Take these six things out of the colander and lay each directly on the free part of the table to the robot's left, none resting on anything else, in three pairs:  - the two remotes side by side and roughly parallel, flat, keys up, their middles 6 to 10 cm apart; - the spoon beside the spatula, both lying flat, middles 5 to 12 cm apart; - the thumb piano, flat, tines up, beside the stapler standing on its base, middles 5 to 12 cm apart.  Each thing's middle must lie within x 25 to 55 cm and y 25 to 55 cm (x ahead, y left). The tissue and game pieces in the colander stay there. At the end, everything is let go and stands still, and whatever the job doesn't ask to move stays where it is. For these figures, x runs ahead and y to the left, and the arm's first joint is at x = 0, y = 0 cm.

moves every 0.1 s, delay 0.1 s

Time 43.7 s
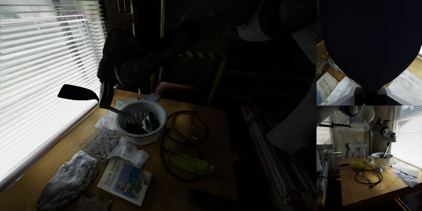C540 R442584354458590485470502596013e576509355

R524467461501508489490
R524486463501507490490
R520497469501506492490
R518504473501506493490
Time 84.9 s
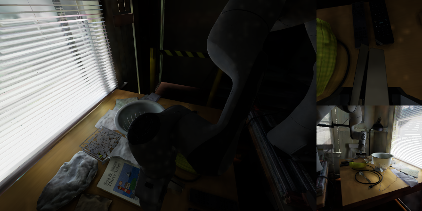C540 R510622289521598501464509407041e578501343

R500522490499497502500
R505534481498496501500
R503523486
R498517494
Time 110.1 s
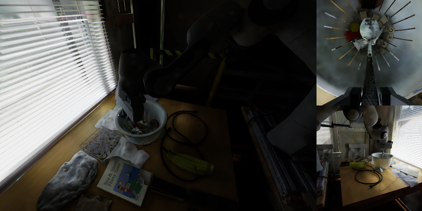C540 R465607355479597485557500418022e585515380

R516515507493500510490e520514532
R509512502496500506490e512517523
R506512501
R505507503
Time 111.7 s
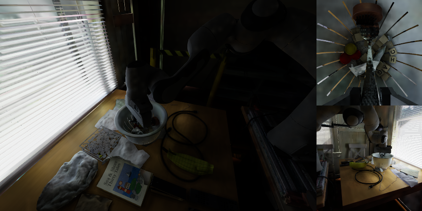C540 R474620360497600497557500418022e584522383

R493499496507500491490
R497498501506500491490
R498498502506500490490
R495494498506500491490
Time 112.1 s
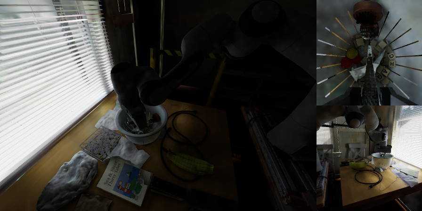C540 R473619359509599506557500418022e579524375

R494493497507500491490
R495493497505500492490
R494493498503500494490
R493491498502500496490
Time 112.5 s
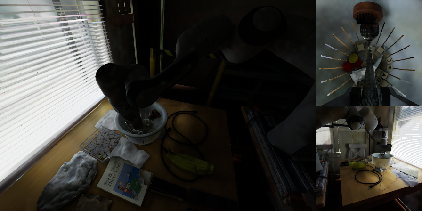C540 R471615358521597515557500418022e573527365

R493490498502500497490
R495494498e496509494
R498500500e499507500
R501503503
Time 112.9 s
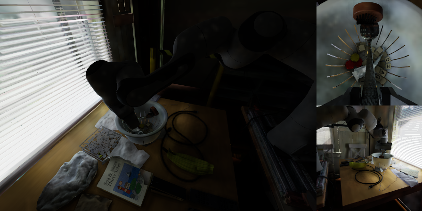C540 R469612356524595517557500418022e571529361

R500502502
hold
hold
hold
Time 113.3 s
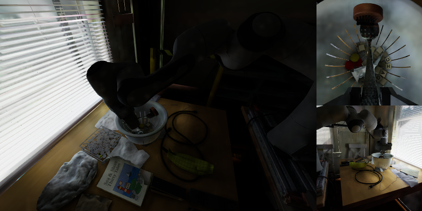C540 R469612356524596516557500418022e571530361

hold
hold
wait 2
R498487501501501499490
R497473502501502499490
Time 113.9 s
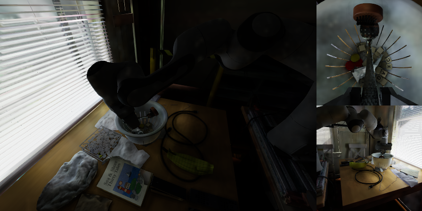C540 R469612357524596517557500418022e571530361

R496462497501504498490
R497462490501506497490
R500479477501509498490
R502491466500511499490
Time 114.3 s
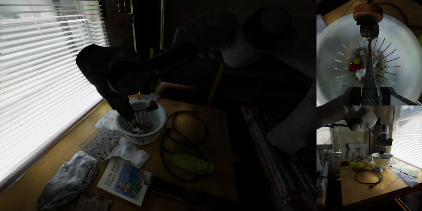C540 R468599354528595516551500414022e571527357

R503499470500510499490
R504497473500510499490
R503496470499511500490
R503498469499509500490
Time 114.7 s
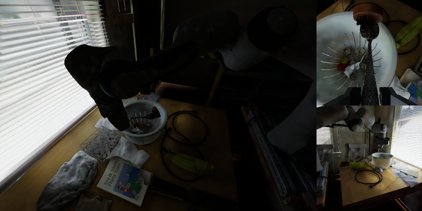C540 R469597340530595511535500406022e569527351

R504501469500510499490
R504502468500512499490
R504502470500511500490
R503505470500511500490
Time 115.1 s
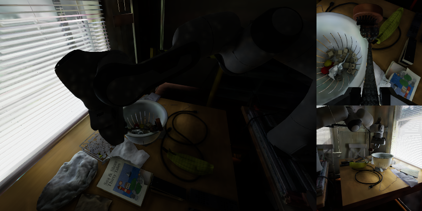C540 R470598328532594508522500402022e569528348

R504507470499512500490
R504509472499511500490
R505512471500511501490
R506514471500513500490
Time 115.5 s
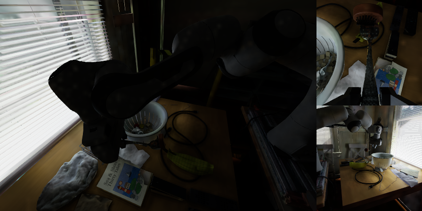C540 R471601316532595502505501400022e568529345

R505514474499512500490
R504516474499512500490
R505517473499513501490
R506517475500511500490
